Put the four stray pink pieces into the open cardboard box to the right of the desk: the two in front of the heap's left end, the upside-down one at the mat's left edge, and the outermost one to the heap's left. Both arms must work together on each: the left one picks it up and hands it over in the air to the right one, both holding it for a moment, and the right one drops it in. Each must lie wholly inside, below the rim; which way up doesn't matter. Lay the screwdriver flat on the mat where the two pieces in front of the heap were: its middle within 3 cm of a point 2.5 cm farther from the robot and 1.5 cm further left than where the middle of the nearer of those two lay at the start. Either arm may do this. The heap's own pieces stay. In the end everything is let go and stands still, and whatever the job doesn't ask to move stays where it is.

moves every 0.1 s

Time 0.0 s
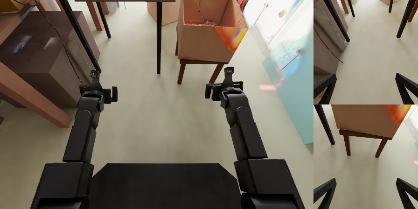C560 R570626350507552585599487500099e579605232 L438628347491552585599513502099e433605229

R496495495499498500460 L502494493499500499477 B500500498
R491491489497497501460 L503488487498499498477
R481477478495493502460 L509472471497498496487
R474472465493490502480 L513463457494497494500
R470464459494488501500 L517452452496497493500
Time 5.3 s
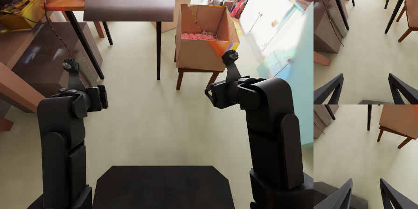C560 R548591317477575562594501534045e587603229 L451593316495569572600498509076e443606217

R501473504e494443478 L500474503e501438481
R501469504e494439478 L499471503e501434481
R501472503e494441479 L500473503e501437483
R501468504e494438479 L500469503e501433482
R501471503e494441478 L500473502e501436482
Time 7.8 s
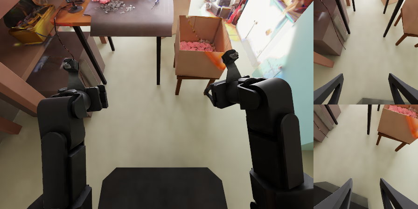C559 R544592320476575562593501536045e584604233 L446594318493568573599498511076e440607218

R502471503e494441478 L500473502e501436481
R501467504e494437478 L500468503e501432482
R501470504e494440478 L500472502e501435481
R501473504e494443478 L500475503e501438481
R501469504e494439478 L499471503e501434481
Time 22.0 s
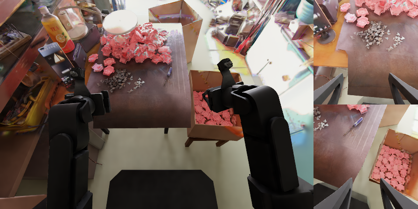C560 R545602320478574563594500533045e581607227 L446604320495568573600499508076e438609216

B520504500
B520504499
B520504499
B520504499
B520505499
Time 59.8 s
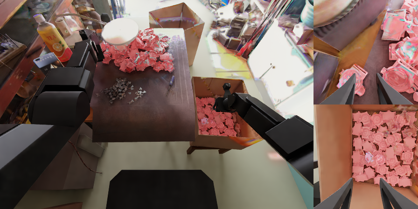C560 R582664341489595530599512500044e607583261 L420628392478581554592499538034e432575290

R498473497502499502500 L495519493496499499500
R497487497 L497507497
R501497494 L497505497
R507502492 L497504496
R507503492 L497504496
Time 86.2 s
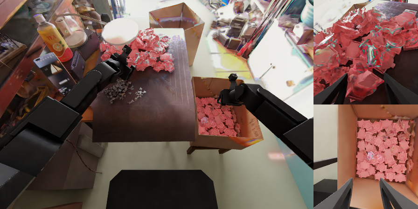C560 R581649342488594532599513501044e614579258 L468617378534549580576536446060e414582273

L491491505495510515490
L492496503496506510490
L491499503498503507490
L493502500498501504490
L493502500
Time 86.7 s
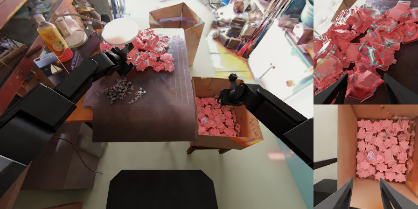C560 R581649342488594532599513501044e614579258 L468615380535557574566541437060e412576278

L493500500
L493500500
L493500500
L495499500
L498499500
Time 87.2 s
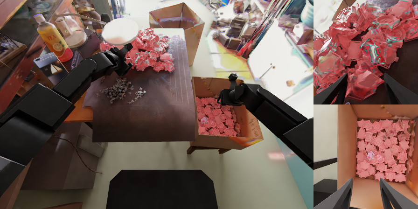C560 R581649342488594532599513501044e614579258 L466615380534558574566542437060e411575278

hold
hold
L500499501501503502490
L500498502502506503490
L498497504502510506490
L496497505502513508490
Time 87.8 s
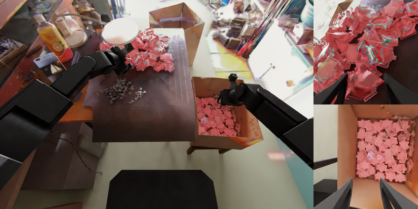C560 R581649342488594532599513501044e614579258 L467615380540558571555547431060e410572280

L495497506502514508490
L495498506502513508490
L495501505502511508490
L497502505501510507490
L497503503500507504490
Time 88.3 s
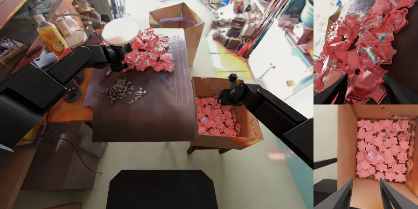C560 R581649342488594532599513501044e614579258 L466614382548560564532556423060e409564286

L497502504501504503490
L498502501
L499502500
hold
hold
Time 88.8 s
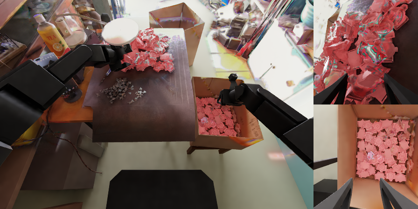C560 R581649342488594532599513501044e614579258 L466615383548561563529557423060e409562287

L500501500499500500514
L501501500499500500513
L501501500500500500511
hold
L502500499
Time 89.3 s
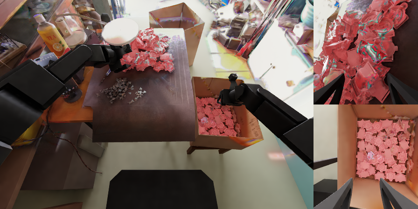C560 R581649342488594532599513501044e614579258 L465615383548561563529557423071e409562287

L502500499
L503500496
L503500493
L505500485
L506499479
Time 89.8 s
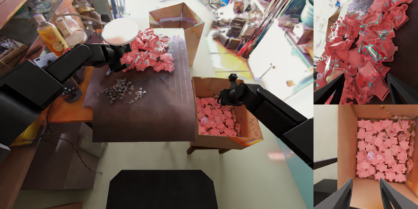C560 R581649342488594532599513501044e614579258 L465614381547561564529557423071e407563286

L509503469
L509501467
L510496470
L510495474
L508496481
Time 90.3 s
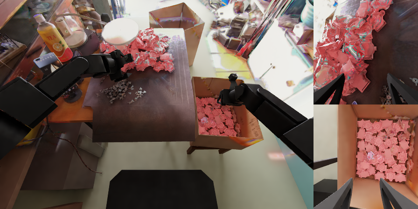C560 R581649342488594532599513501044e614579258 L468615369547562563528557423071e402567278

L506497486
L503497492
L501498495
L501499496
L500499497
L500499497
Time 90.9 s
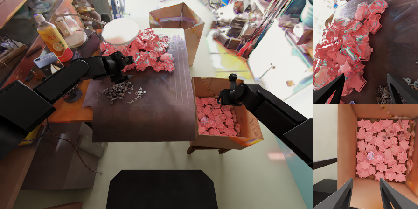C560 R581649342488594532599513501044e614579258 L469614367548561563528557423071e401567276

L501499497
L501500497
L501500498
hold
hold
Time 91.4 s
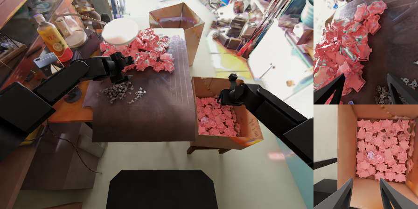C560 R581649342488594532599513501044e614579258 L469615366548561563529557423071e401568276

hold
hold
hold
hold
hold
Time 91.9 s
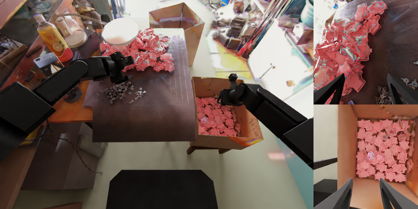C560 R581649342488594532599513501044e614579258 L469614366548561563529557423071e401568276

hold
hold
hold
hold
hold
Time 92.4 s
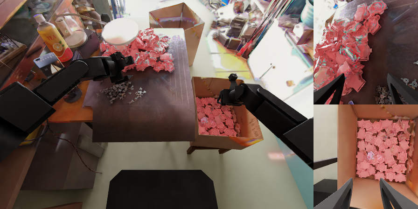C560 R581649342488594532599513501044e614579258 L469614366548561563529557423071e401568276

done
